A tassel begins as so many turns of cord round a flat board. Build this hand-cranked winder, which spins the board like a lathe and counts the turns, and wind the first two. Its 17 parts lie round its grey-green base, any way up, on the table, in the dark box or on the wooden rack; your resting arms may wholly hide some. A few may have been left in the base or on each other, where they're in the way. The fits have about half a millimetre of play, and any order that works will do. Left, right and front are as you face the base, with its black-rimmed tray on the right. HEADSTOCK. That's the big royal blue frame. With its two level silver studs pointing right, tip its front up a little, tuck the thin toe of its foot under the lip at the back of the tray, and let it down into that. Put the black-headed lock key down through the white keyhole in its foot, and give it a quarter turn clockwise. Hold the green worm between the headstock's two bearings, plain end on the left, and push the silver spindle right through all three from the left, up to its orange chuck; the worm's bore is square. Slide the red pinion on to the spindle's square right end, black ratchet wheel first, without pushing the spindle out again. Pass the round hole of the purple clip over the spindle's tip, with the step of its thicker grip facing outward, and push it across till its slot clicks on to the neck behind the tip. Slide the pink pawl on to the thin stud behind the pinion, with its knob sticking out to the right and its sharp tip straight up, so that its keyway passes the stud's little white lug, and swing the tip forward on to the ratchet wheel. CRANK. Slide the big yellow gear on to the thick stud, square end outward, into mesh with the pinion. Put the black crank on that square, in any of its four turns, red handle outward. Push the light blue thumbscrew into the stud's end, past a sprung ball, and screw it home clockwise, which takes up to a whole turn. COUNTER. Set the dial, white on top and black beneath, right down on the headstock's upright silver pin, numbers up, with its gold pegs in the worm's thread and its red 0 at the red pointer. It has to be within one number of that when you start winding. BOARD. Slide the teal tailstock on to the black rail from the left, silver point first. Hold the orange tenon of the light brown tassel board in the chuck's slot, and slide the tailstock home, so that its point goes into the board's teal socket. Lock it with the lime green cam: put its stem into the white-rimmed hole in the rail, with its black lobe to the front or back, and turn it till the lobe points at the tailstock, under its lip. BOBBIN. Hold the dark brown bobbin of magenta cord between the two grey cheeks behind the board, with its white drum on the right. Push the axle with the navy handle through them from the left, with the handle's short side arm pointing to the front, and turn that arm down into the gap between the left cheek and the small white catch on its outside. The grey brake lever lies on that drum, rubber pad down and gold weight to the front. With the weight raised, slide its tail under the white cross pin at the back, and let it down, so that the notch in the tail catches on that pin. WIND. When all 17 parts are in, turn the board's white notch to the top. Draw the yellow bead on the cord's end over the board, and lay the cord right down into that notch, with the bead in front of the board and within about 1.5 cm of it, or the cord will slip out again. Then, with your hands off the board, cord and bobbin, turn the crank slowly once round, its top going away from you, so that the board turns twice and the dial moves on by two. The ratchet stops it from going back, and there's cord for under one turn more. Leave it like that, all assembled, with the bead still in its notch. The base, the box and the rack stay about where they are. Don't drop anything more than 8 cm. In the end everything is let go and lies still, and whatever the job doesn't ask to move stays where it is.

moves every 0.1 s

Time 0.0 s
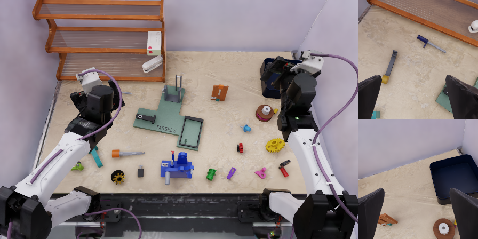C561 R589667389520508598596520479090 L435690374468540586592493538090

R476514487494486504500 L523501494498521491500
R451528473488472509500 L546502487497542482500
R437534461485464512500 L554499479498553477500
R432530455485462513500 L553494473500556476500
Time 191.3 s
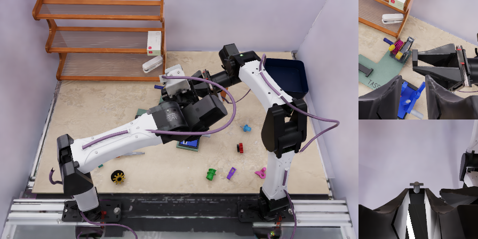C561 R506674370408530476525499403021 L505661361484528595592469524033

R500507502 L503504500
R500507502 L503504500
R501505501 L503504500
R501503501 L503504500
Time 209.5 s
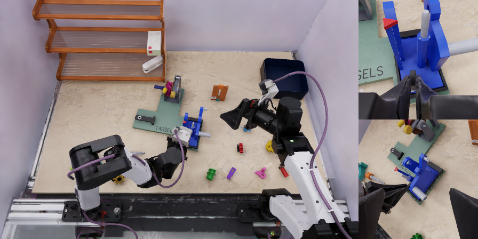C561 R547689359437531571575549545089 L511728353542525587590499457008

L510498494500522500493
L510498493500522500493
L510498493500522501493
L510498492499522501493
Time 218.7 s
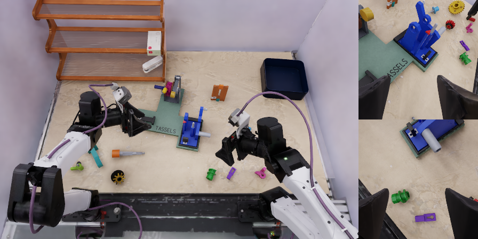C561 R541711333434559547566515574076 L474700359589525539546465418071

R503568443497479465493 L438474507469453499524
R500566439496476467500 L440461514478456499514
R505550457497484475500 L458469515487469500510
R512533477498494483500 L476486510491480500500
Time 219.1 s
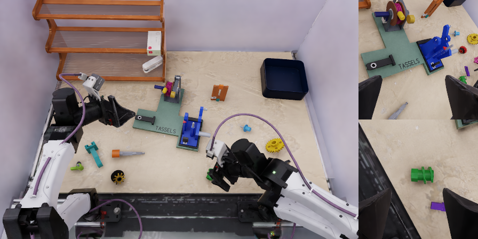C561 R536724316439574528544502590071 L459686361570531564570454446089

R517520496499503489500 L489507504491489500500
R516515500499505491500 L493513504492493500500
R514515498498503492500 L494509506495494501500
R513514497498503493500 L495507507497495501500
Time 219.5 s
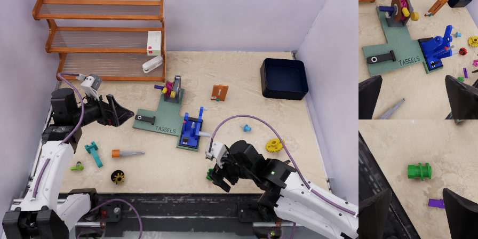C561 R538726317442576531546499589071 L458688361567535565572450452089

R511513496498502494500 L495505507498496501500
R508510496498501496500 L497503505
R504505497 L499500503
L500498502
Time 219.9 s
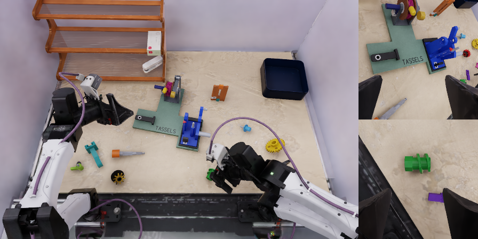C561 R540729316446579530548499588071 L457690362565537567574450456089

L500498501
L501498501
L501498501
L501498501
L501498501
L501498501
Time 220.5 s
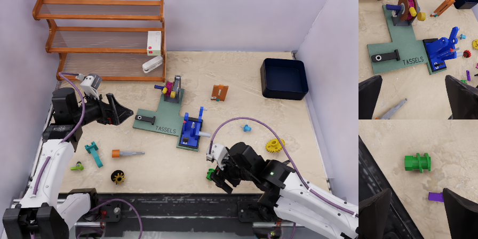C561 R540729316447579530548499588071 L457689362565537567574450456089

hold
hold
hold
hold
R489504508502500503494
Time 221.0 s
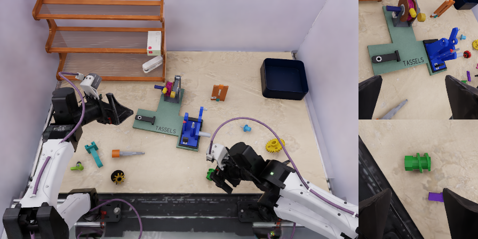C561 R540729316447579530548499588070 L457689363565536567574450455089

R480508514504501505494
R474510519505501507495
R476512517504501506500
R478508514504500506500
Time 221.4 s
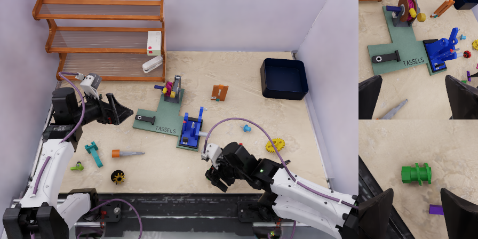C561 R537736318447580529549500587065 L457689363565536567574450455089

R481506511504499505500
R484505509504499504500
R487503507503499503500
R490503505502499502500
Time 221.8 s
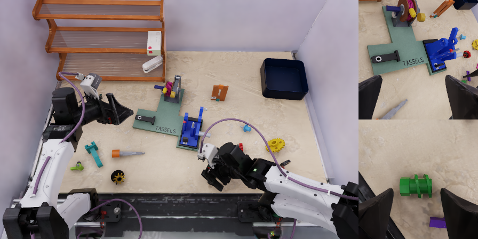C561 R534739320447579529549500587065 L457689363565536567574450455089

R492503504
R493505502501499501500
R494506501501499500500
R495505501
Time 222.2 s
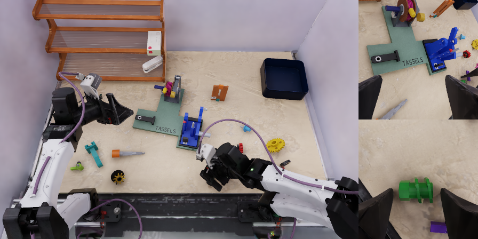C561 R534741320448580529548500588065 L457689362565536567574450455089

R495502502
R496499502
R495498502
R496498502
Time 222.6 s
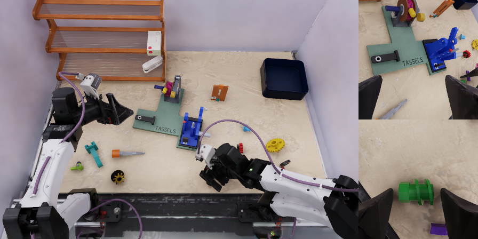C561 R534742320448580529548500587065 L457689362565536567574450455089

R496498501
R496498501
R497499500
hold
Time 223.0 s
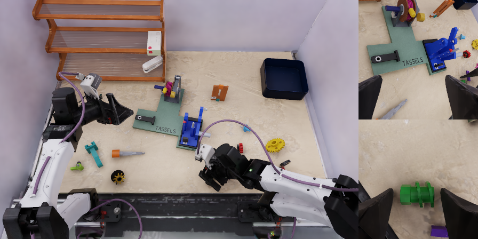C561 R533741320446579530548500588065 L457689362565536567574450455089

hold
hold
hold
R501501500499500499460
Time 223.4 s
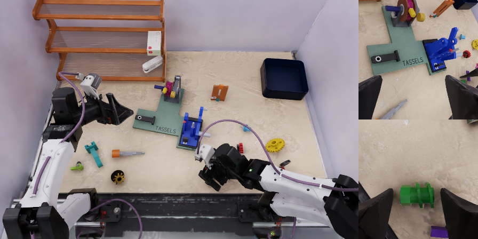C561 R532741320446579530548499588060 L457689362565536567574450455089

R501501500499500500460
R501500500499500500460
R501500500500500500461
R501500500500500500461
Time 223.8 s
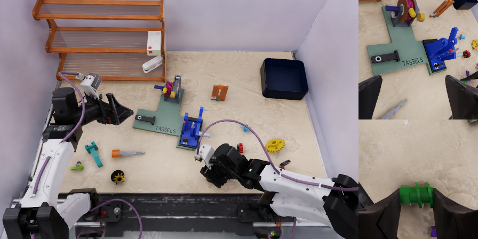C561 R532741320447579530548499588040 L457689362565536567574450455089

R501500500500500500461
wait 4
R506493495498500497490
R511486491496500494490
R513470491491504493490
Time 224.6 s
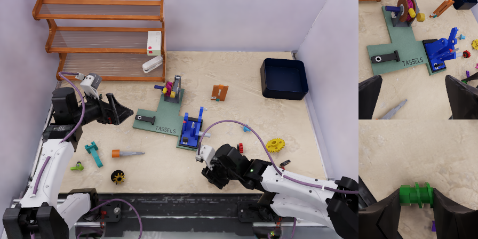C561 R535740318449581528548500588040 L457689363565536567574450455089

R512455495488509492490
R510454501479521491490
R512464501471531489490
R515478500464536486490
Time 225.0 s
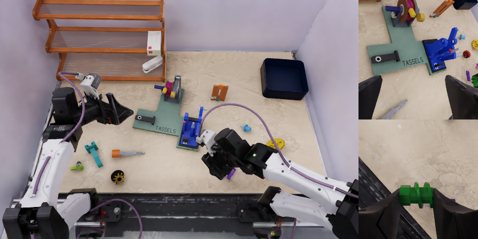C561 R535726322458587525564509577040 L457689363565536567574450455089

R515484498462537486490
R513487499463537486490
R510485502466538488490
R508492503466538488490
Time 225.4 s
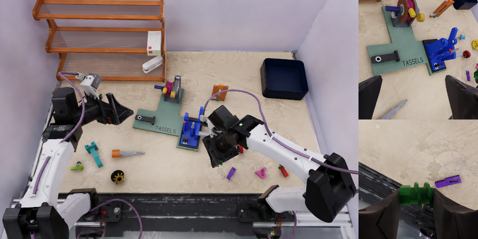C561 R538724326477597507588518544040 L457689363565536567574450455089

R509498502466539487490
R509504501466539487490
R508507501466540486490
R507511504468537487490
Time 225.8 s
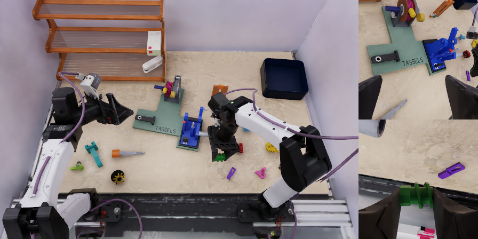C561 R540727331487598485599513503040 L457689363565536567574450455089

R507513507470534488490
R505519504477525491490
R503524499483517494490
R500515494489510497490
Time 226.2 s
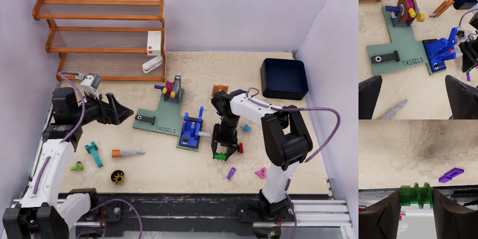C561 R543735334491595469597502478040 L457689363565536567574450455089

R498507495493506499490
R498501493495503500490
R499499492495502499490
R500498491494502499490
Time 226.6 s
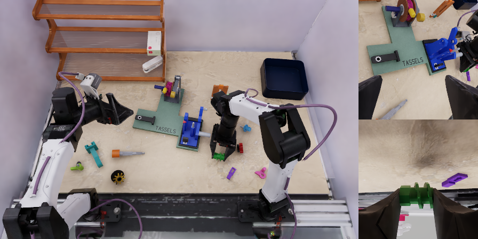C561 R542737335490594469597502475040 L457689363565536567574450455089

R501498491494502499490
R501498491494502499490
R501498491495501499490
R502498493496500499490
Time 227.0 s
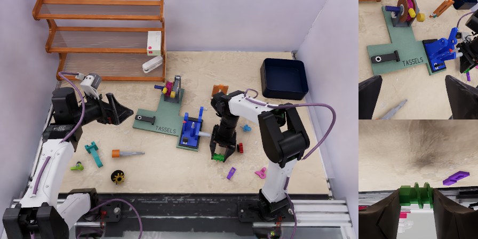C561 R542737333489593466597501474040 L457689363565536567574450455089

R502498495
R502499497
hold
hold
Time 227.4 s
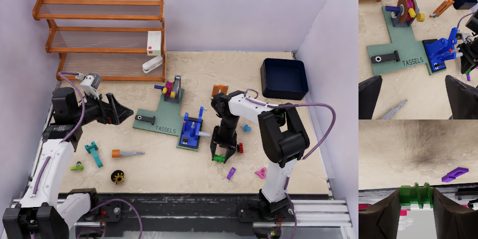C561 R542736332490593464596500474040 L457689363565536567574450455089

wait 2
R501505501
R501508502
R502511502
R502512504
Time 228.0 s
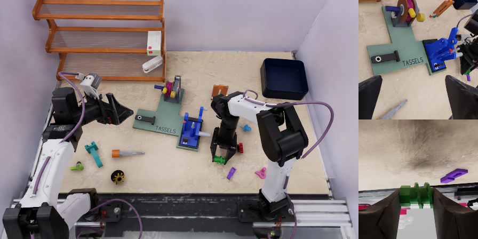C561 R543738331491592462596499474040 L457689363565536567574450455089

R501513506503499501490
R500510508504499502490
R500510507503499502490
R501510506503499501490
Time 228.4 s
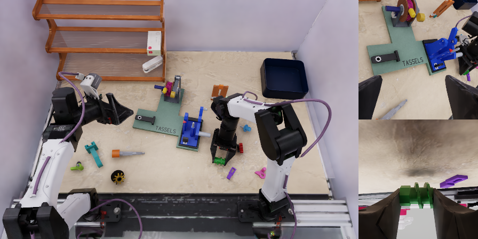C561 R543740331491592462596499474040 L457689363565536567574450455089

R501509505
R501507505
R500504506503499501490
R500503507503499501490
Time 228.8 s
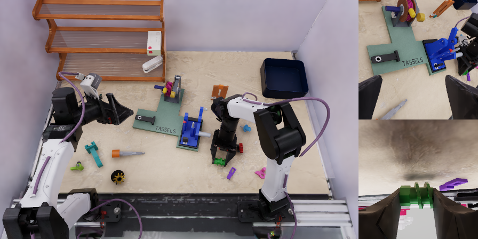C561 R543741331491592461596498474040 L457689363565536567574450455089

R500503506503499501490
R500503507503499501490
R500503506503500501490
R500502505
R500501503
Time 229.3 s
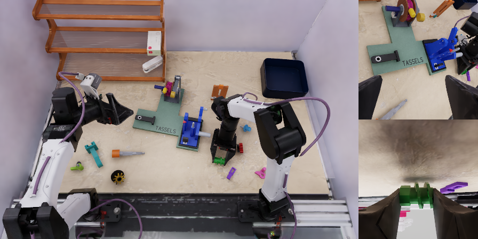C561 R543742332490592463596500474040 L457689363565536567574450455089

hold
hold
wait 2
R501500500500500500514
R501500500500499500511
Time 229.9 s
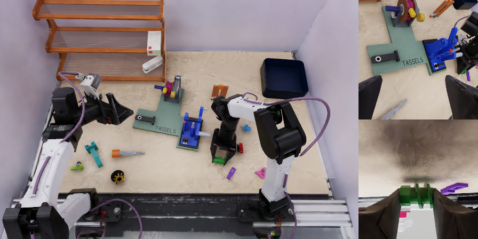C561 R543742332490592463597500474045 L457689363565536567574450455089

R501500500500499500511
hold
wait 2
R502492500499500499500
R504484500497500499500
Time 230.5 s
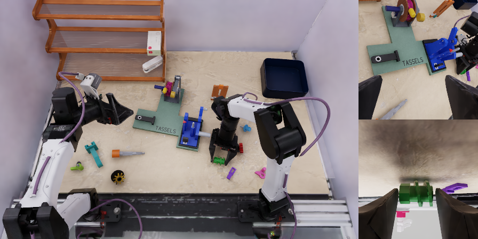C561 R543742332490592463597500474051 L457689363565536567574450455089

R503474507498501499500
R502464515501501500500
R500469514
R501478507
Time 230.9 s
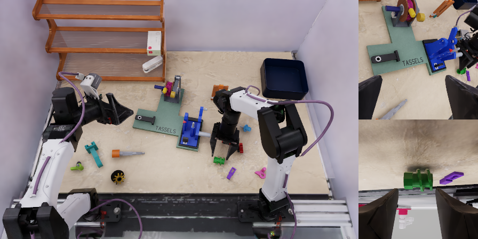C561 R544736336489592463596500473051 L457689363565536567574450455089

R501485499
R501487499
R500488501
R499489502
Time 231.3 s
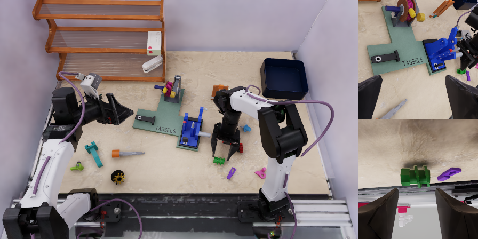C561 R544735335490592461596499474051 L457689363565536567574450455089

R499489503
R498492504
R499495502
hold
